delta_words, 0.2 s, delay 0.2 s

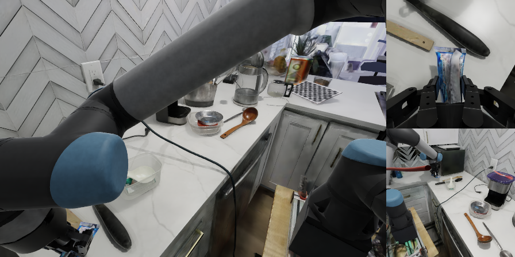R -225 392 191, 3 98 20, 99 0 -12, 33. Camera 472, 2 52 86, 100 -3 0

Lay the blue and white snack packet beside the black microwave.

R down 8 near 21 tipaway 0 close 32
